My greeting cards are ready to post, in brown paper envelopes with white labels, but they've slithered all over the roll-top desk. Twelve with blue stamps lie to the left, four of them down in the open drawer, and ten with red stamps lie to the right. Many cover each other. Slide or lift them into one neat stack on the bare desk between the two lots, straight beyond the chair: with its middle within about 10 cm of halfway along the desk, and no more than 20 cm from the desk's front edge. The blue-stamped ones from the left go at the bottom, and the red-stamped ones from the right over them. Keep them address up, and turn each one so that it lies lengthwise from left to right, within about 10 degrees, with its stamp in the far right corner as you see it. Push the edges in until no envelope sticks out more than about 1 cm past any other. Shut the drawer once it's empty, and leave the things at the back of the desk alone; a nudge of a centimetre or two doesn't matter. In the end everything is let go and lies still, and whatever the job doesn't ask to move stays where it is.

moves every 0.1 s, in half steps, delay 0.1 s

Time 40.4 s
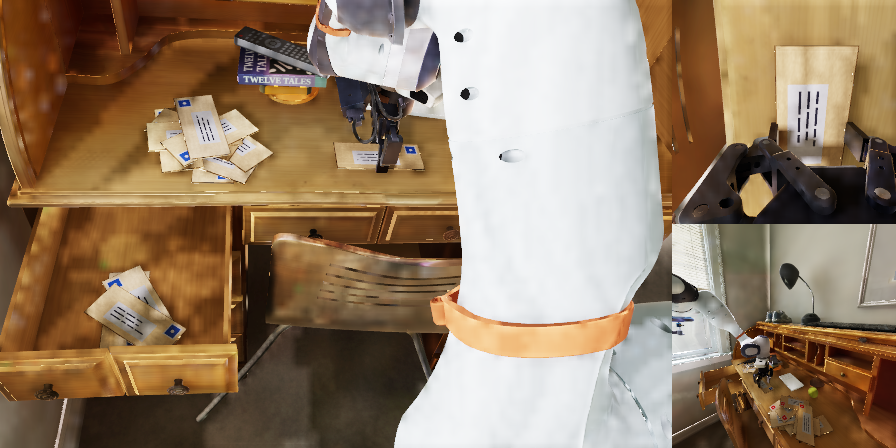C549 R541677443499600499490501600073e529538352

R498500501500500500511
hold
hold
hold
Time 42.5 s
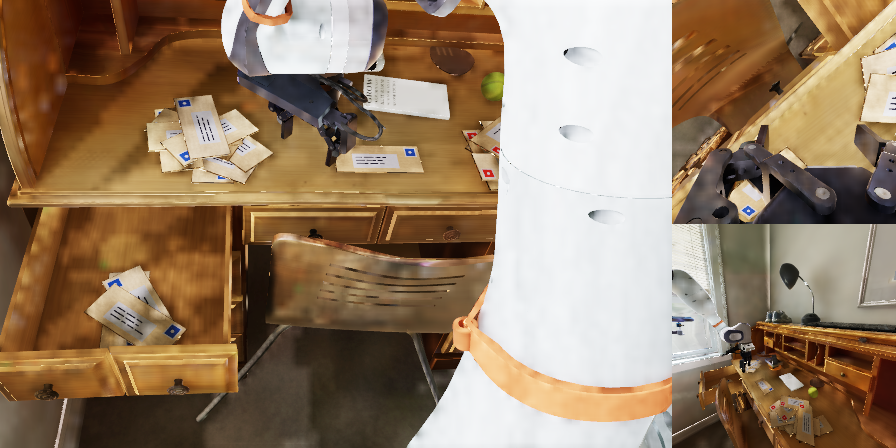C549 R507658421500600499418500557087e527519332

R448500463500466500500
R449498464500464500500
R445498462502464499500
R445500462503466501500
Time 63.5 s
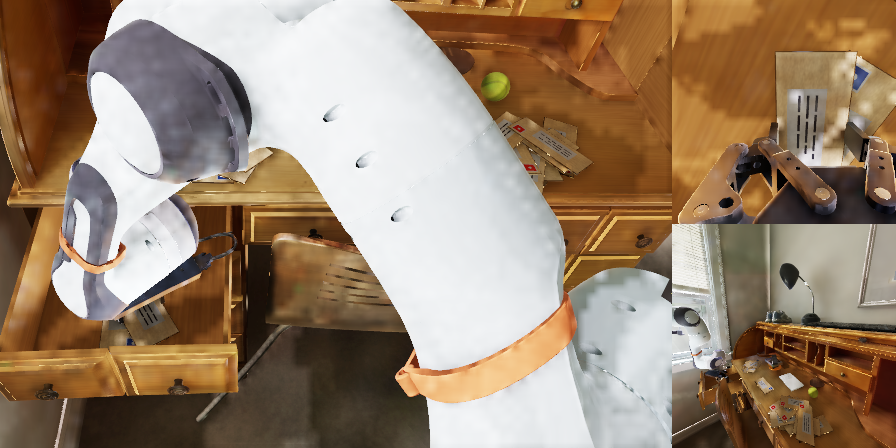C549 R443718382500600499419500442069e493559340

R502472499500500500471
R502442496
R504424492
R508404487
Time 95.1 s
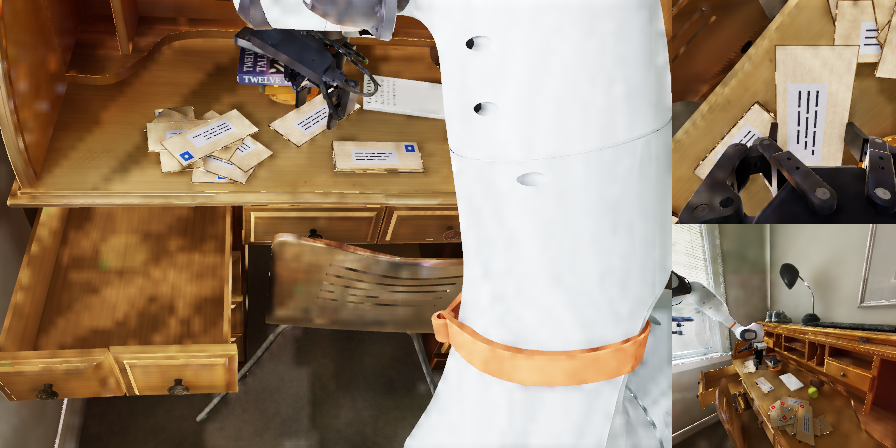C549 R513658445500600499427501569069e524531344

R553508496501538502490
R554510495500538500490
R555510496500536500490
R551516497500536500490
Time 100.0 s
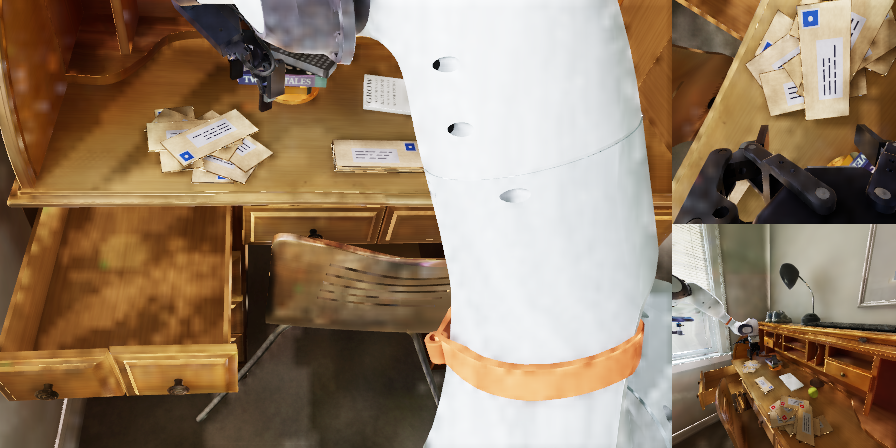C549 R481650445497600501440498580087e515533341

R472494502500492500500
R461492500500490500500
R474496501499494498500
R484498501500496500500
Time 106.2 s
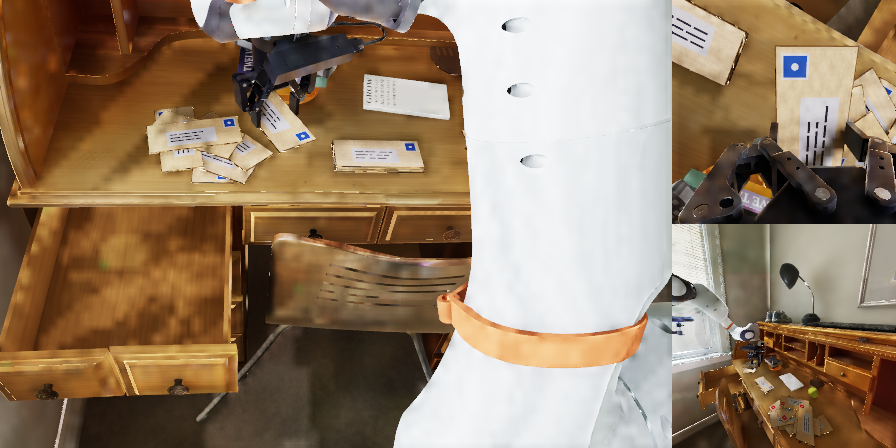C549 R495660444501600499417501444069e527533347

R559502499501462502490
R555502496501462502490
R553504496500462500490
R555504499498462501490
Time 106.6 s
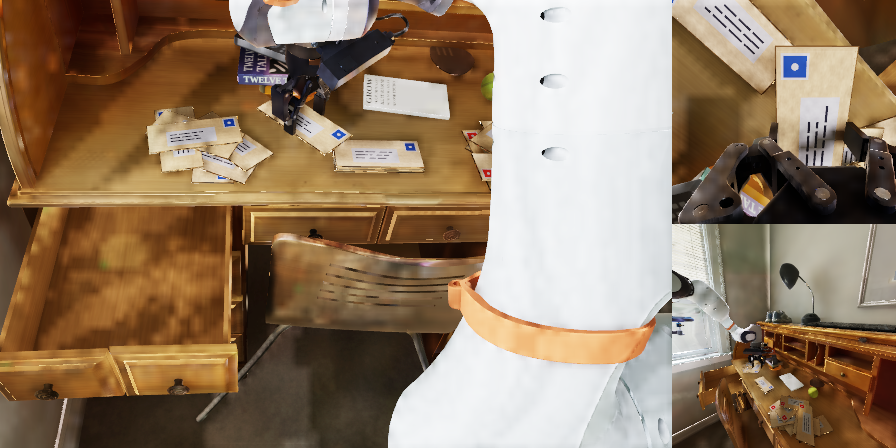C549 R508661444501600500437501423069e533531347

R555504499498462501490
R555502499499462503490
R555504499501462502490
R555508499501462502490
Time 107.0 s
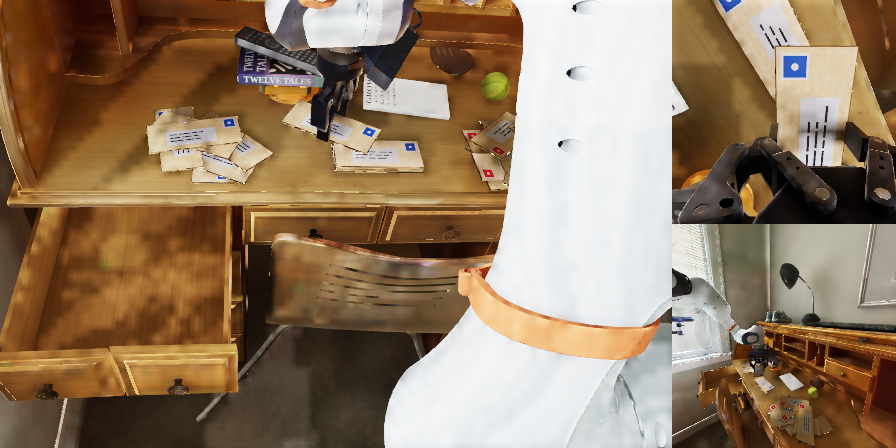C549 R521662444501600500465500406069e540530348

R553510500500462500490
R552510499500462500490
R550516500500462500490
R548520499499464503490
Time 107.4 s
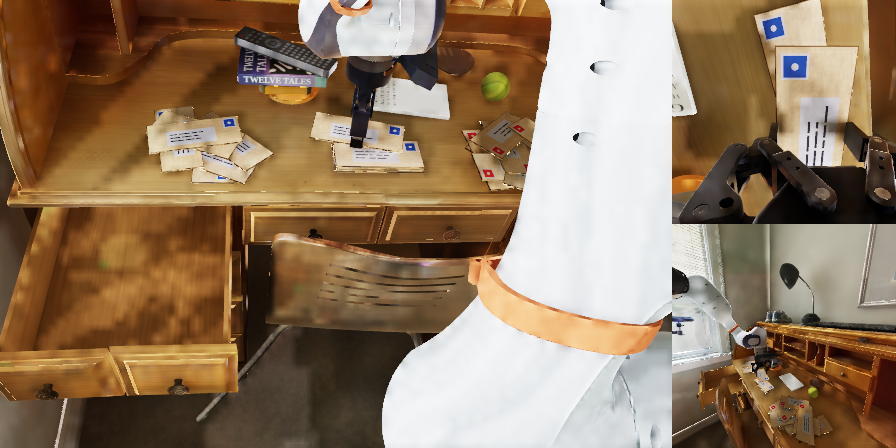C549 R531664444502600500489500401069e545530349

R530514502499478503490
R519514504501488502490
R513516501500488500490
R517520500500488500490
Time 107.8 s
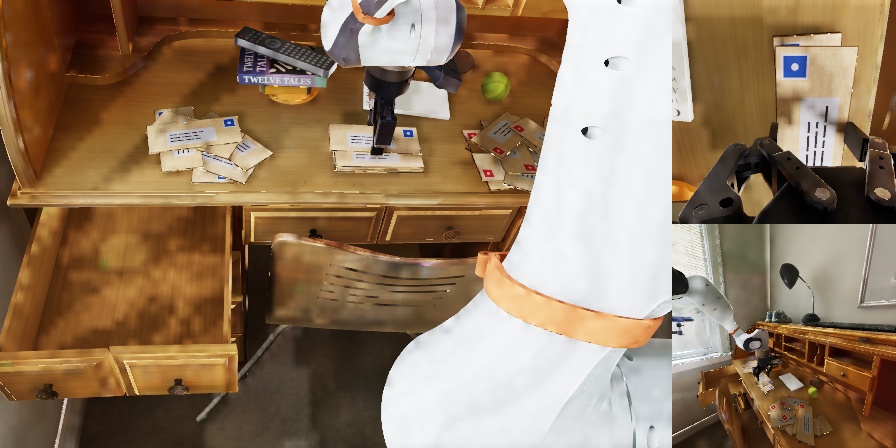C549 R537667444501600500505500400069e549531350

R517514503500492500490
R507510503
R498512501
R501516502
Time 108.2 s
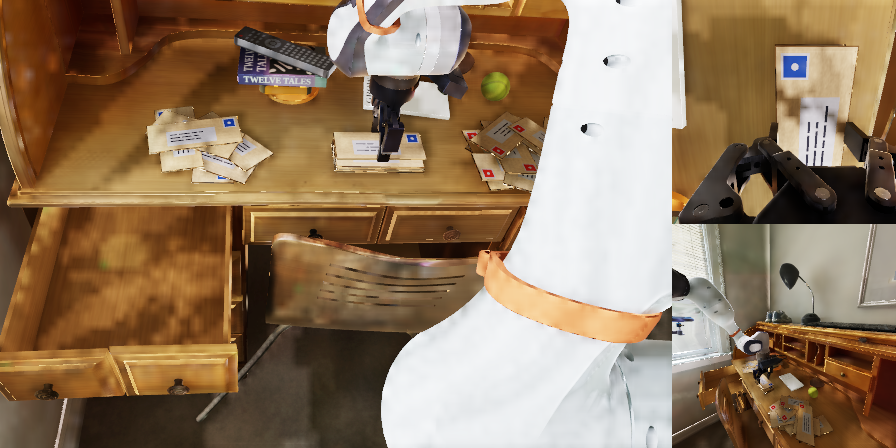C549 R540670444501600500510500400069e551532351

R503514505
R503512505
R502512503
R501508502501500502519
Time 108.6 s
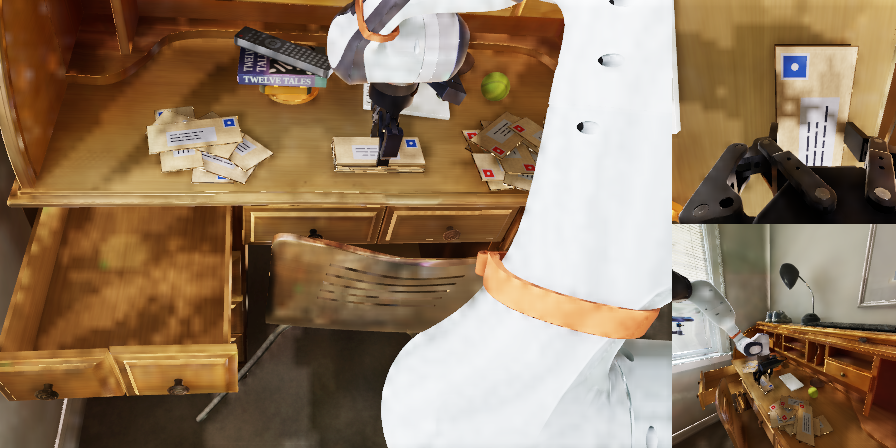C549 R540673444501600500510500400069e551534352

R501502502501500502519
R501498502500500500519
R498498501500500500512
hold
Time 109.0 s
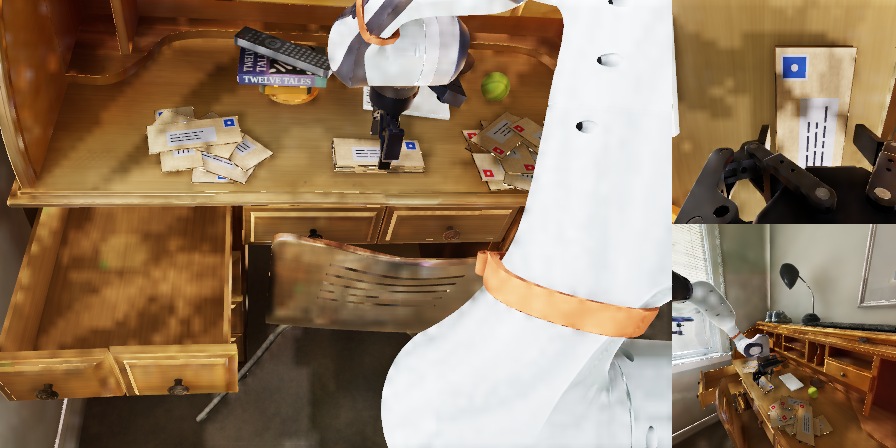C549 R540674444501600500509500400087e551534353

hold
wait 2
R500480500
R497462499
R484444498498498501500
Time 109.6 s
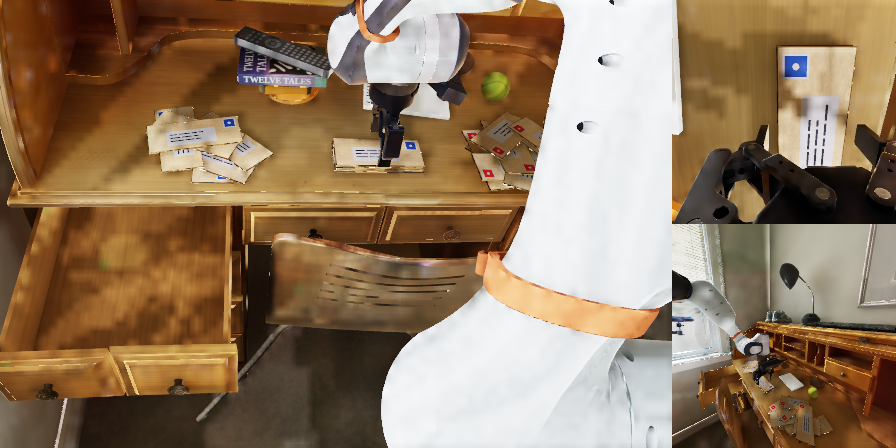C549 R540670445501600500509500400088e550532351

R471444496
R454454497499496503500
R448464499
R441474499501496502500
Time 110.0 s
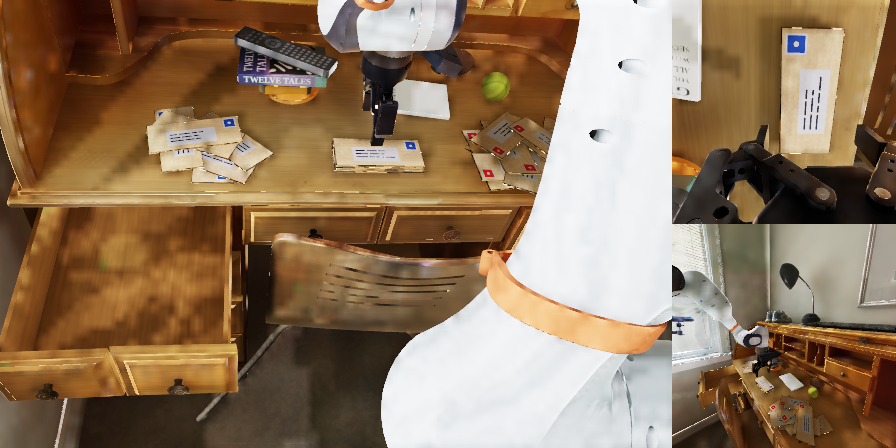C549 R533660444500600500512500401088e549528347

R440480500
R437486499498498501500
R437488499498496501500
R435492503
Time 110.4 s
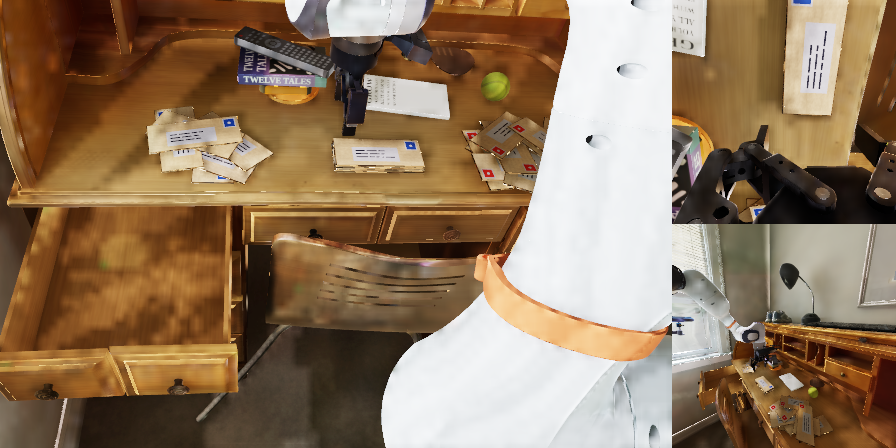C549 R520656444499600500514500401088e545527346

R435494503500498500500
R435496503500496500500
R437494504
R439494503500498500500
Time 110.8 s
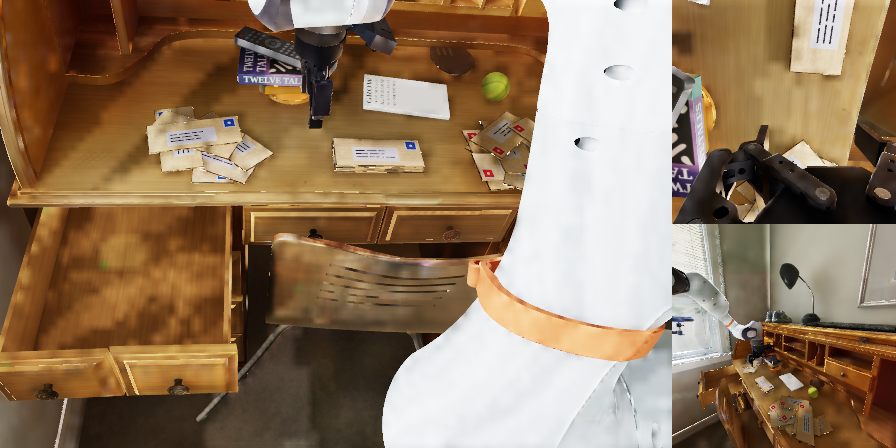C549 R506654444499600500517500401088e540528347

R437496504500496500500
R435494503
R435494503500496500500
R435494503
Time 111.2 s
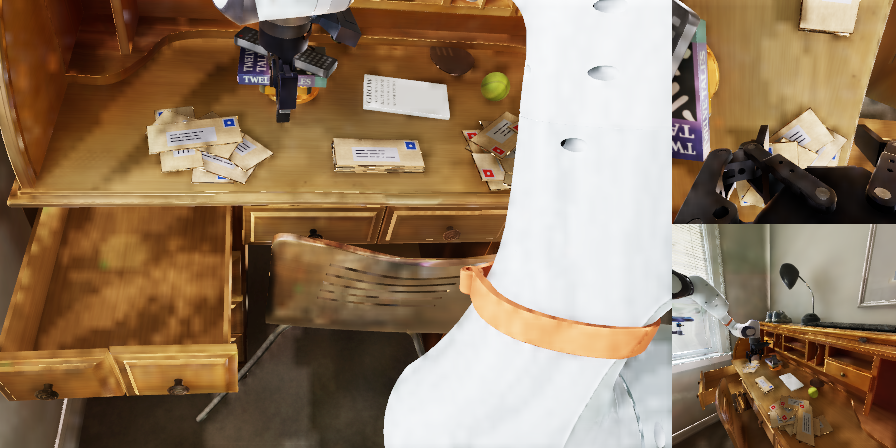C549 R491652444498600500520500402088e535530348

R436496505499498503500
R437496504501496502500
R437494504
R433494501500496500500
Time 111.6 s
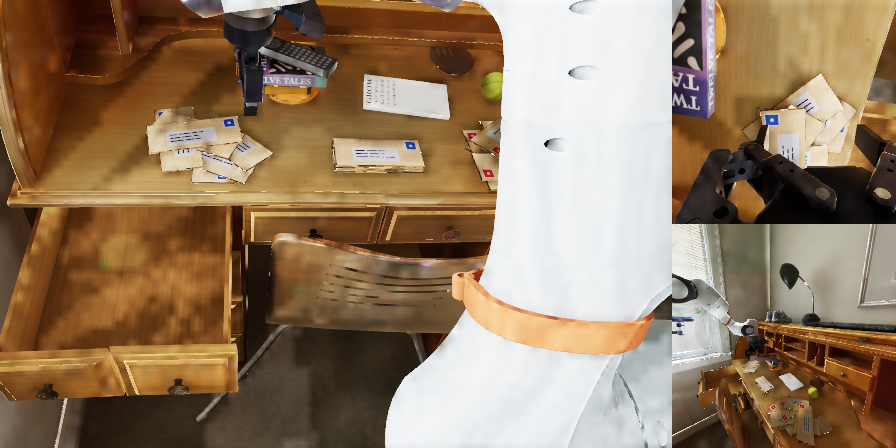C549 R479651444497600500522501402088e531533349

R435494503
R465500505
R471498503
R468498502500498500500
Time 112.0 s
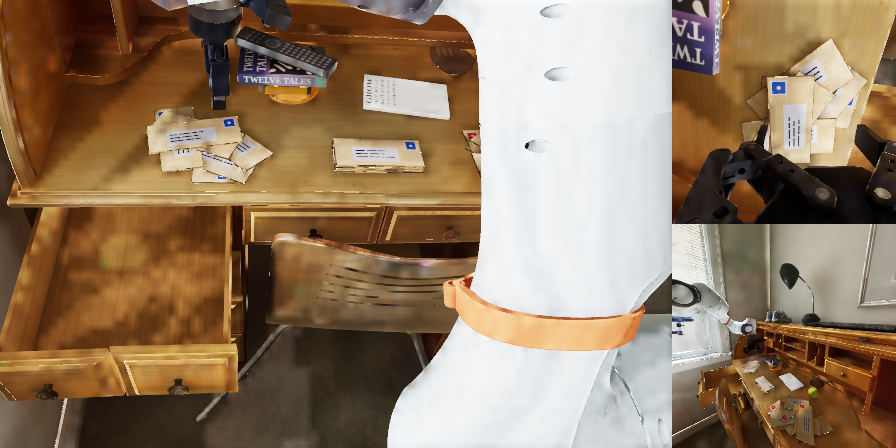C549 R468650444497600500523501403088e527536350

R458496502
R472500502
R483502504
R483500504500498500500
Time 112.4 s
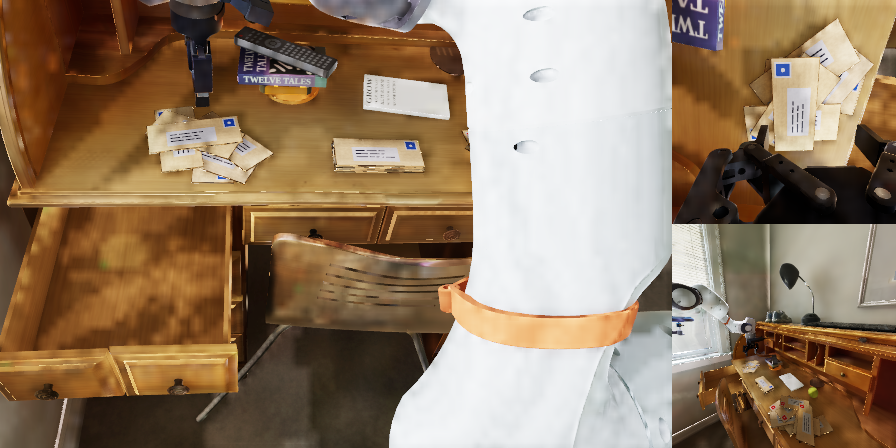C549 R462649444497600500524501403088e524538350

R479500502
R481500501
R487502502
R485502503
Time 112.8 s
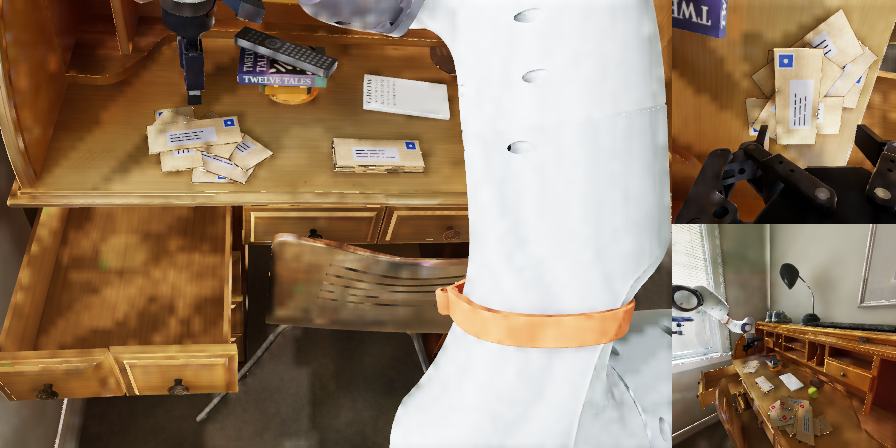C549 R459648445497600500525501403088e523539350

R484500501500498500500
R488500501
R496502501
R499504503
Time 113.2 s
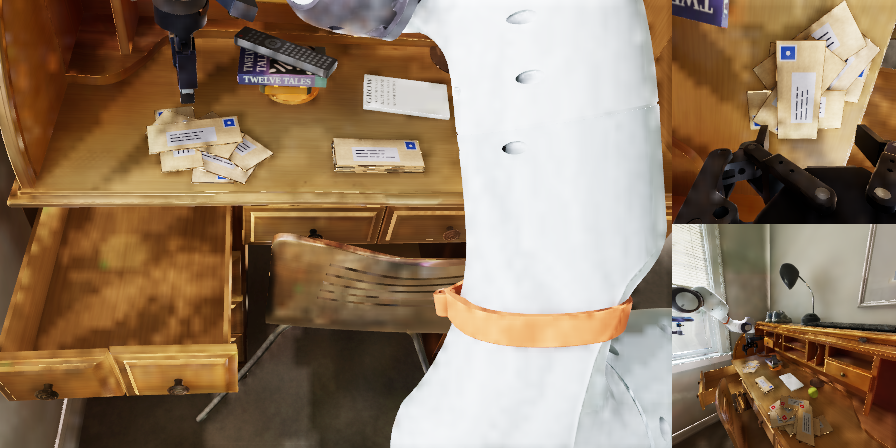C549 R456648444497600500526501403088e522540351

R499504503
hold
hold
hold
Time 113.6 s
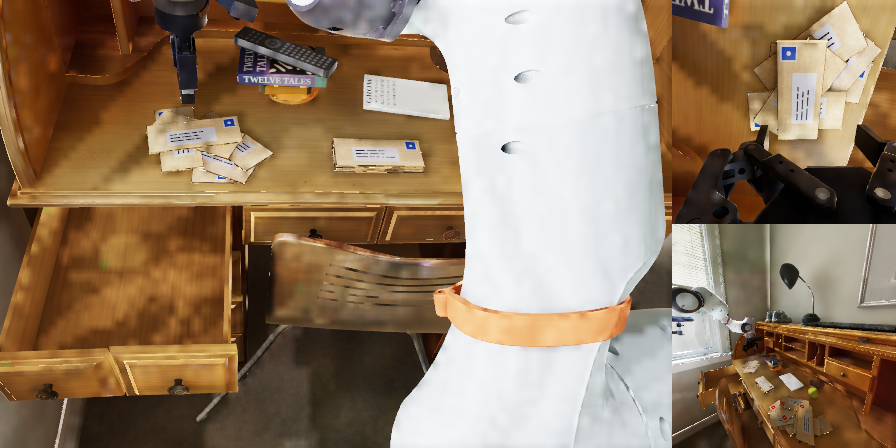C549 R456648445497600500526501403088e522541351

hold
R503522501501500497500
R504544502501500494500
R502564503503500493500
R503564505503502493500
R505556504503502493500
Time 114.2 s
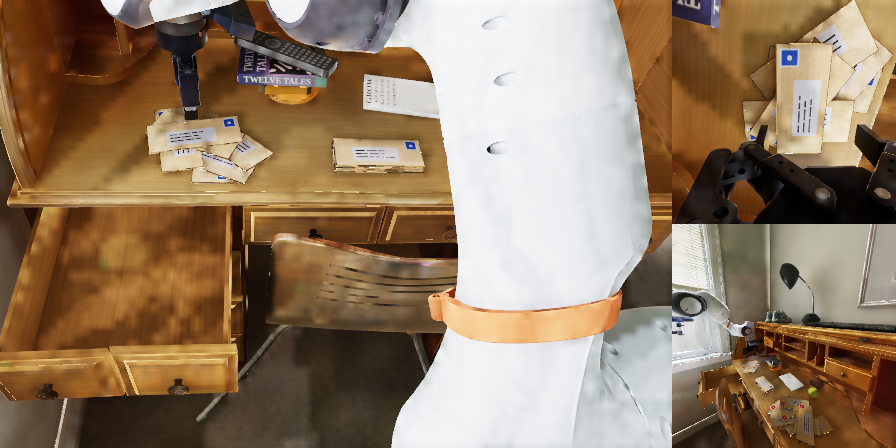C549 R457660445501600501526500403088e519546353

R505550504503500493500
R502546503
R501542504
R501530504
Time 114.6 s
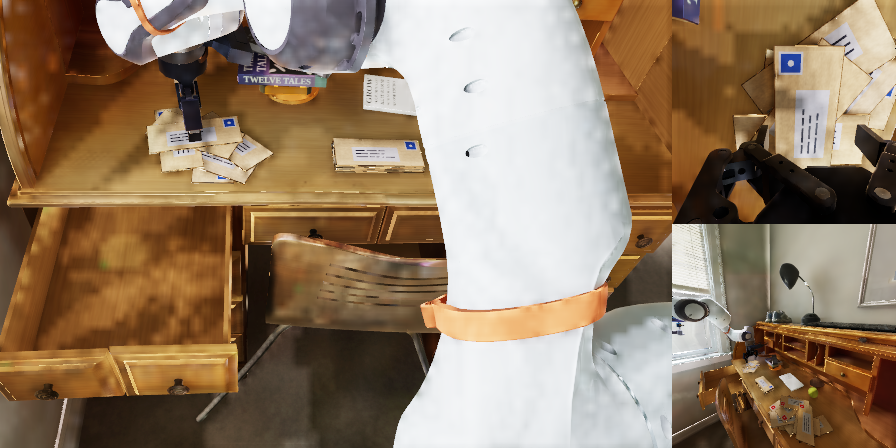C549 R458669445504600501526500403088e517551355

R501524502
R500516500
R501512502
R499504503500502500495
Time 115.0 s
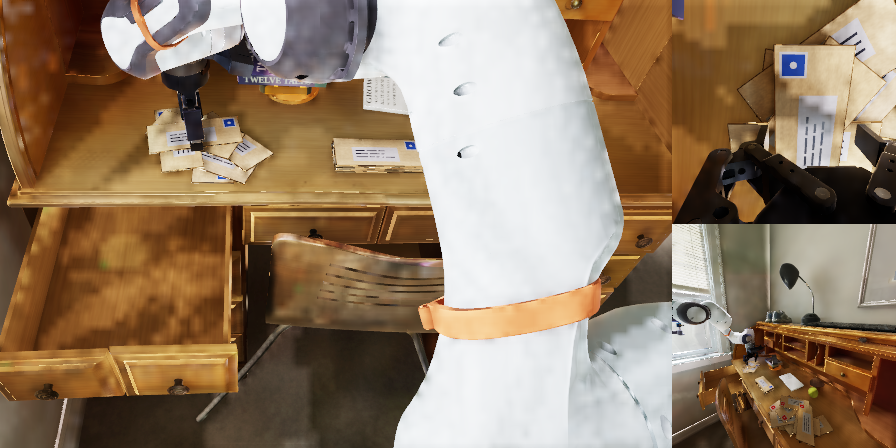C549 R458674445504600501526500403088e517554356

R498500501500502500495
R500500500500500500460
R502500499500500500460
R502500499500500500461
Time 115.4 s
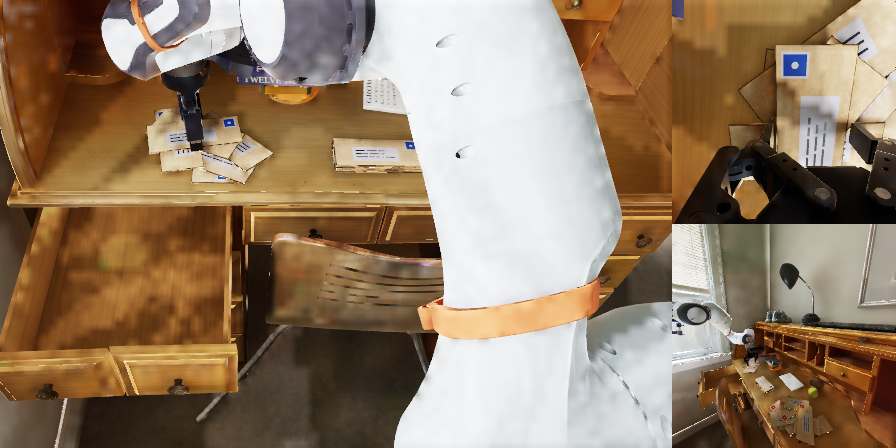C549 R458674446504600502526500403074e516554356

R502500499500500500471
R501486497500500500471
R499472498500500500471
R508448497
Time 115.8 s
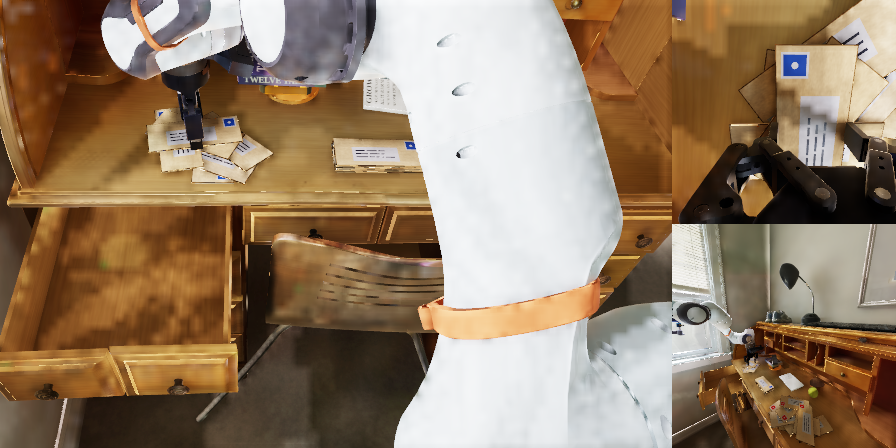C549 R458673446504600502526501403069e517553356

R514436495498500504490
R525438495497500507490
R532448498494500506490
R519476497
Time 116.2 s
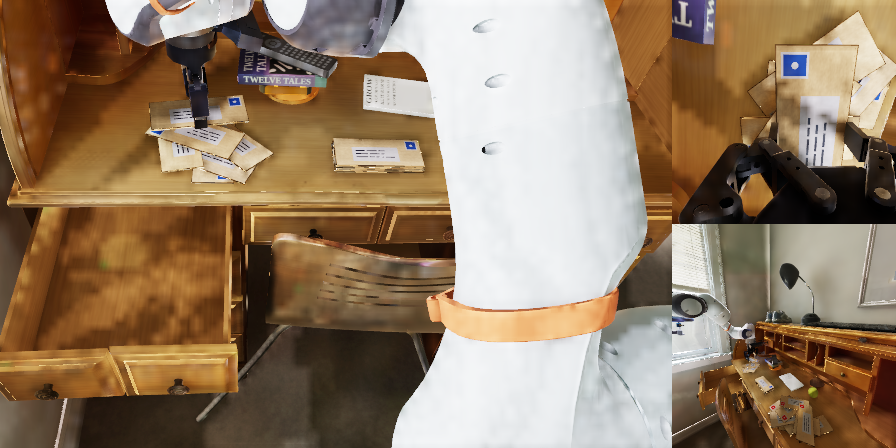C549 R463659446501600501525500403069e520545353

R499494496
R492502496
hold
R502498503
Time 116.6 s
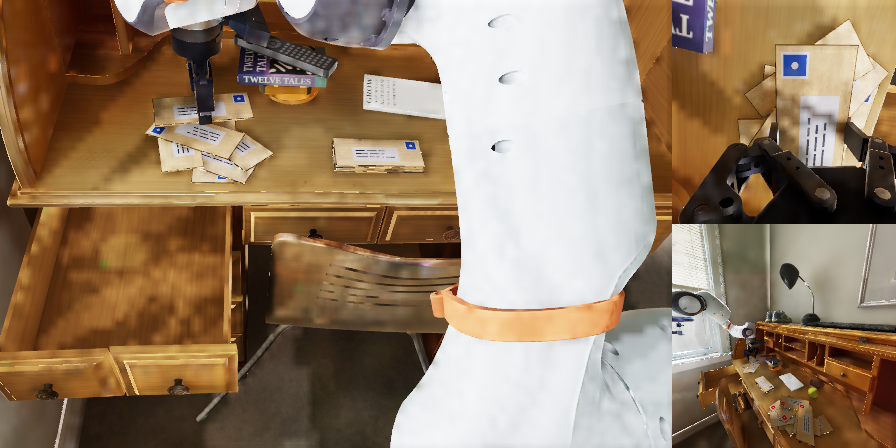C549 R463659445501600500526499403069e522544353

hold
hold
hold
hold
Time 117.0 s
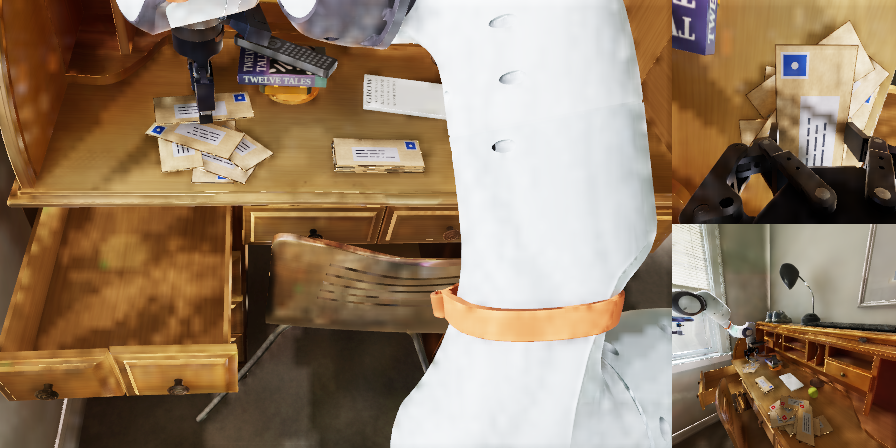C549 R463659445501600500526499403069e523543353

hold
R526500499
R552502499500504500490
R573504497
R570506496503504501490
R564506495
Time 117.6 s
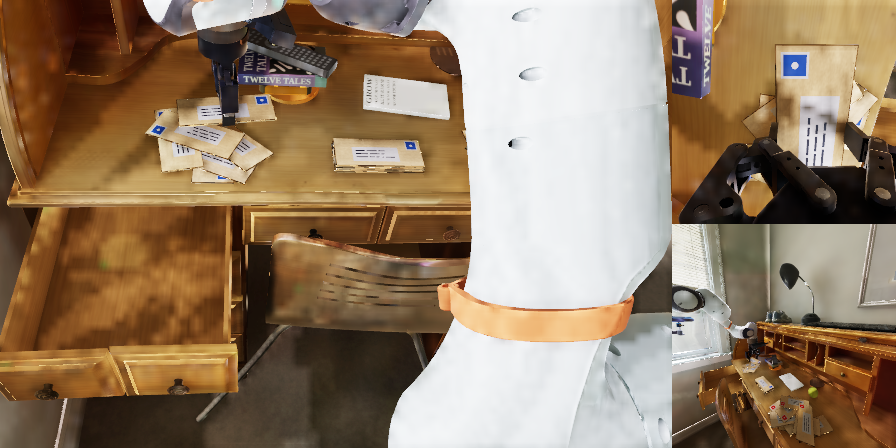C549 R476659445501600500523499403069e527539352

R567504496500504500490
R570504496
R568504497500504500490
R565506497
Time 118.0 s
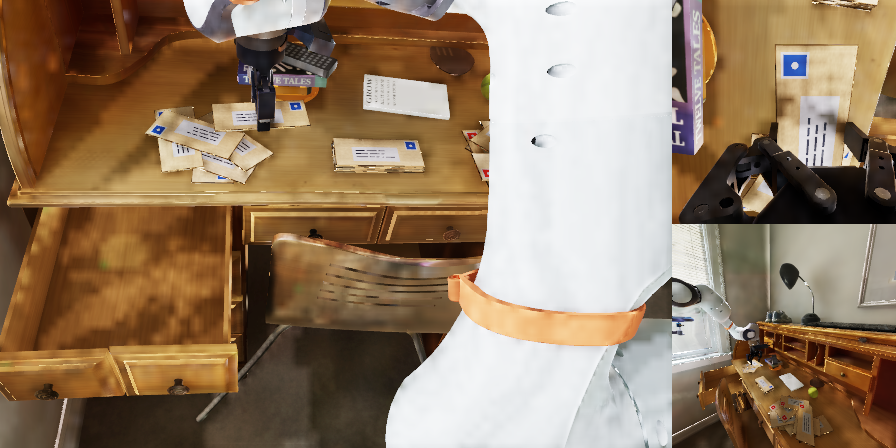C549 R489660445501600499520499402069e532536351

R567504496503504501490
R568504497501504502490
R569504495500504500490
R565504497
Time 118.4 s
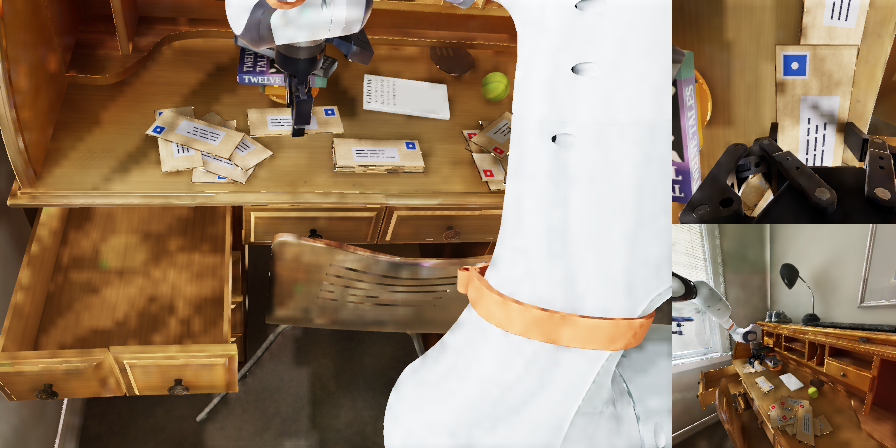C549 R504661445501600500517500401069e538532350

R565504497502504499490
R568506497
R568508497500504500490
R565510497
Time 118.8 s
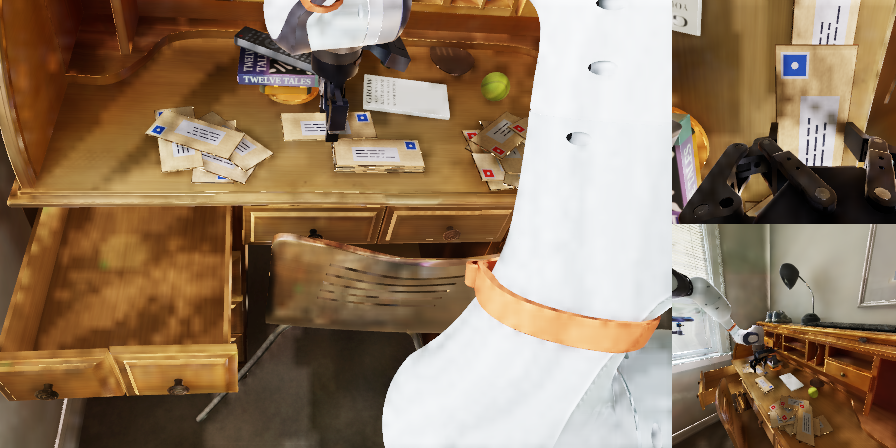C549 R518662445502600500514499401069e542530349

R565512497501504502490
R563514496
R555516496502504499490
R533512499
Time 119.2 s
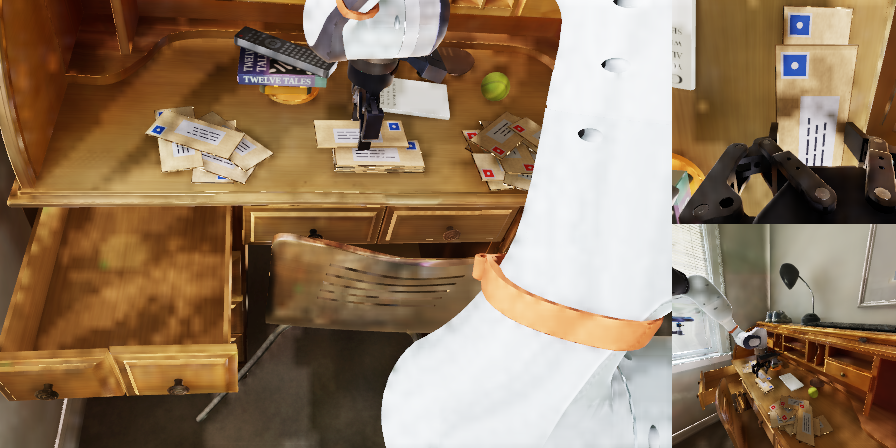C549 R532665444502600500511500401069e547530349

R522514500
R522518500
R527520501
R516514502
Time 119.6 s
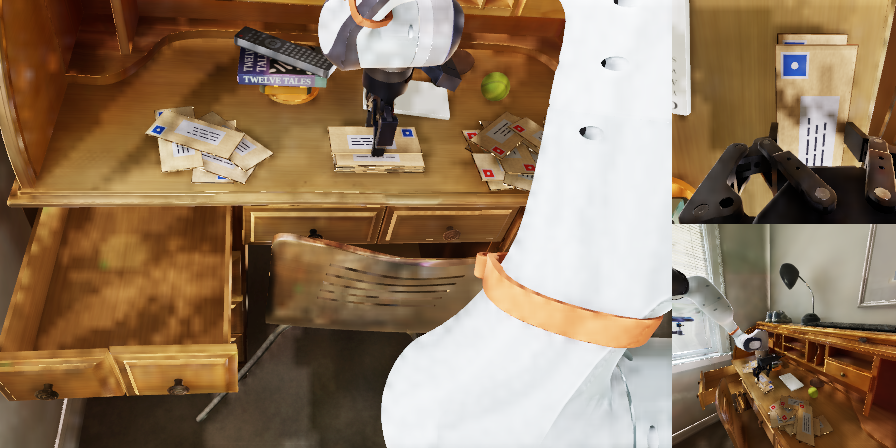C549 R538668444502600500510500401069e549531350

R506512501
R503512501
R504516502
R504518502
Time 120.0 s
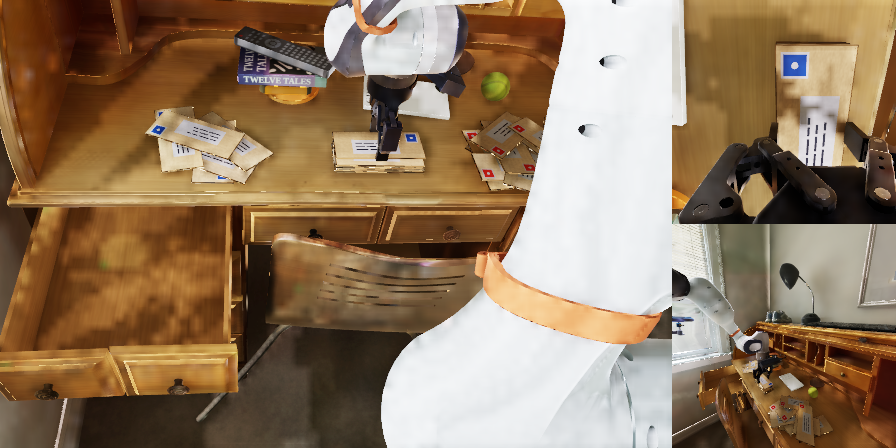C549 R540671444502600500510500401069e550532351

R502510503
R501510502
R501510502
R501508502500500500519
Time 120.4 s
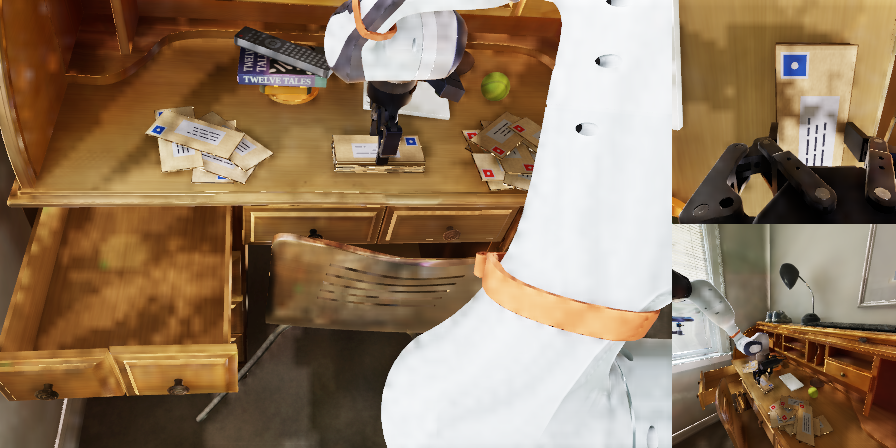C549 R540672444502600500510500401069e550533352

R502504503500500500519
R502500503500500500519
R500502500500500500512
hold
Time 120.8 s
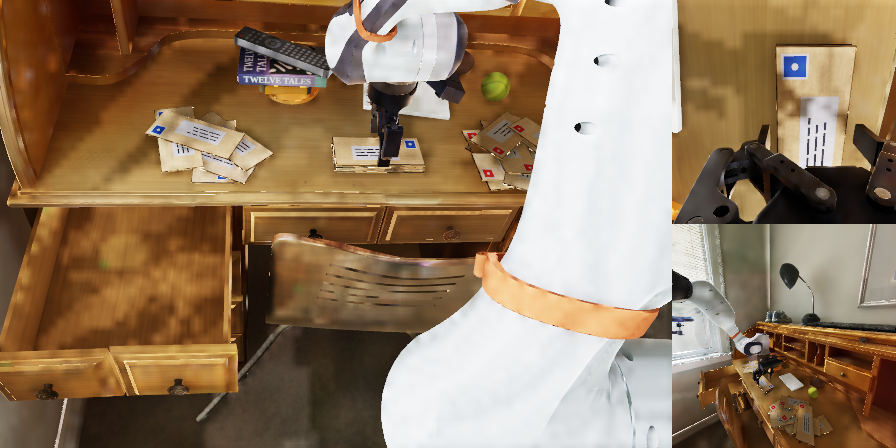C549 R540673444502600500510500401088e550534352

hold
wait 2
R498480501
R497462499
R484442498500504500500
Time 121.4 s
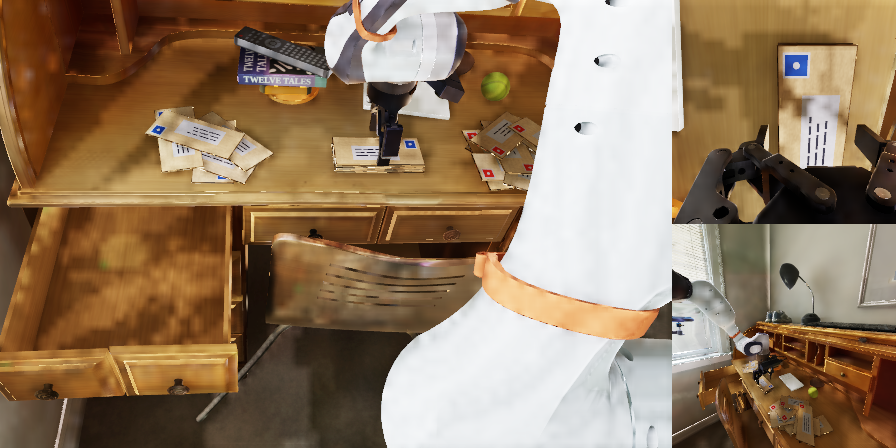C549 R540670445502600501510500401088e549532351

R472440495500508500500
R454452497500508500500
R446462498497508499500
R440474500497510499500
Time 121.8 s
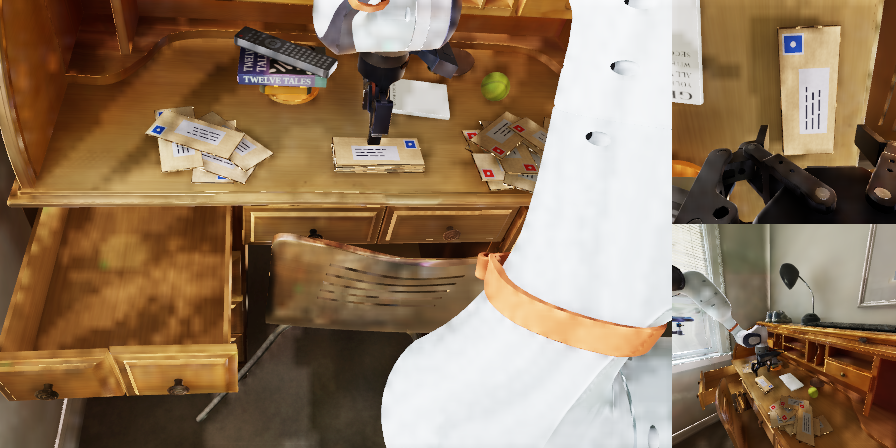C549 R533660444502600501505501400088e547528347

R439478503500510500500
R438484501500510500500
R438488501500510500500
R436490502499510498500
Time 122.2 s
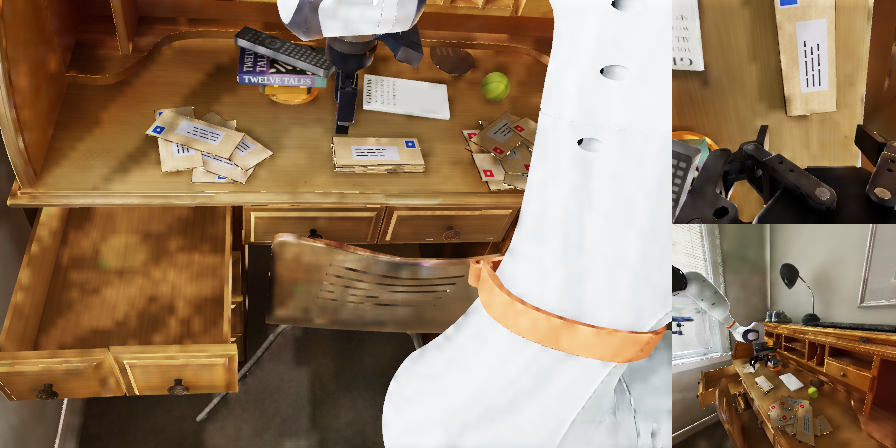C549 R520656445502600501498501400088e542527346

R435494503500510500500
R436494505500508500500
R437492504500508500500
R436492502499510498500
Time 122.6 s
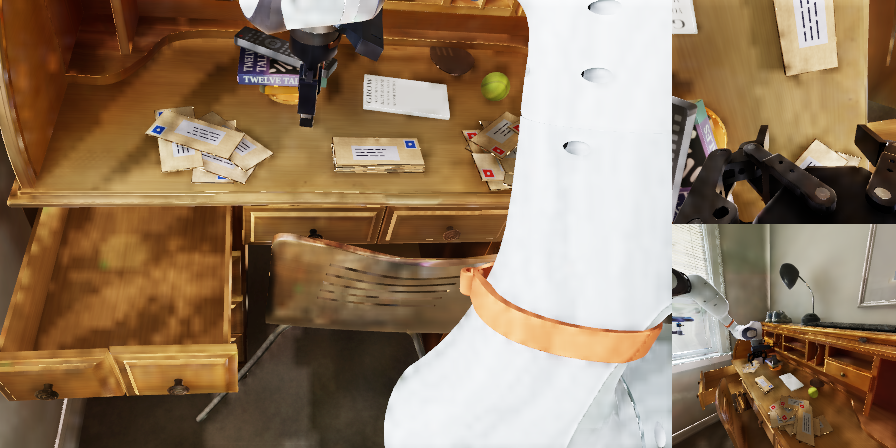C549 R506655445502600501492501400088e537529347

R435494503499510498500
R436494505499510498500
R438494505499510498500
R436492505500510500500
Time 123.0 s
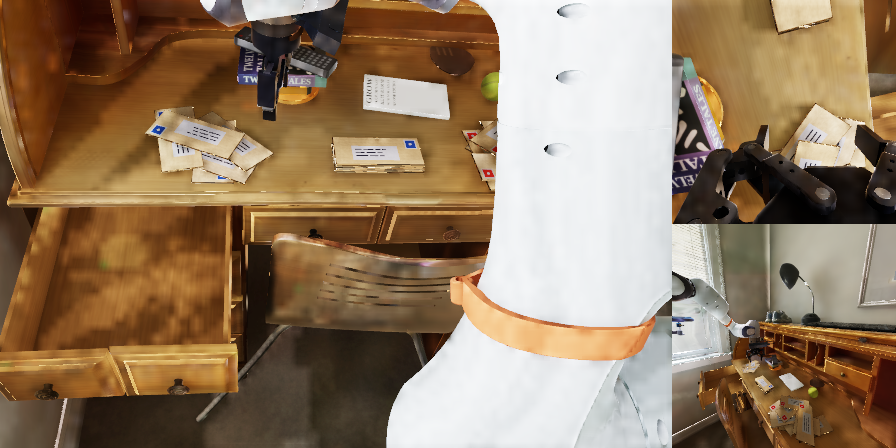C549 R492653446503600500485501401088e531532348

R436492505500508500500
R436492505500508500500
R436492505499510498500
R435492503499510498500
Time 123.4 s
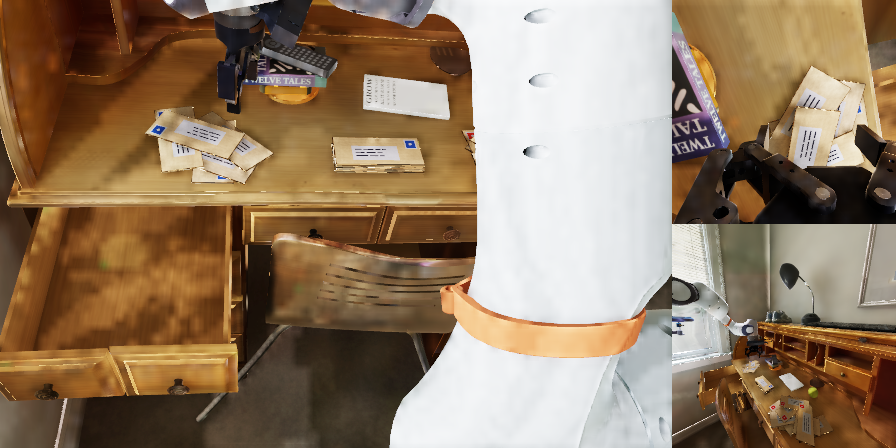C549 R478652446502600501478501402088e526535349

R437494504499510498500
R465496505
R469496504500504500500
R468494502500506500500
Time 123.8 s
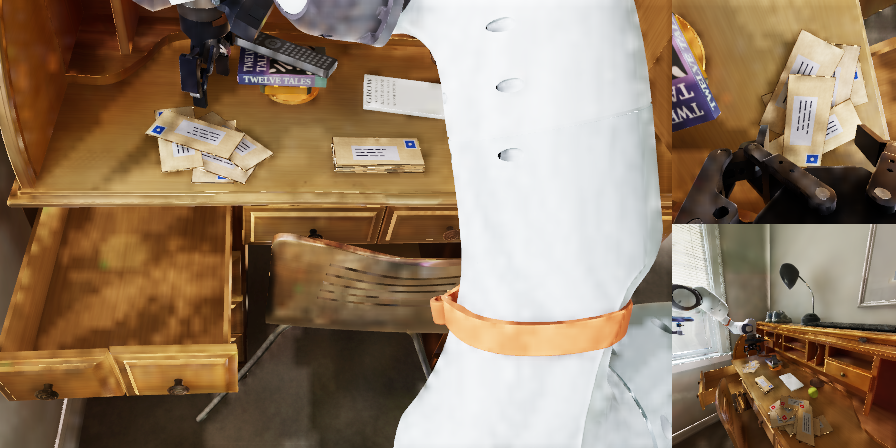C549 R467651447503600500473501404088e520540350

R460494501
R471498500499504498500
R483498504
R485498503
